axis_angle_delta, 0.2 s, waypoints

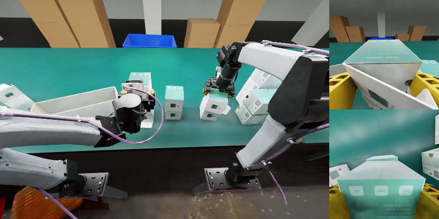R 356 -309 145, 15 -4 -99, -27 -96 0, 81. L 302 70 219, 100 -3 -8, -3 -100 -1, 84. Camera -72 -17 548, 64 -4 -77, -4 -100 2

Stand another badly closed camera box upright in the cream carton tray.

right position: -0.1 0.0 1.1; rotation: -0.62 0.78 -0.03 0.5; gripper: 7.0
left position: -0.1 -0.1 -0.3; rotation: 0.76 0.23 -0.60 0.9; gripper: 7.2
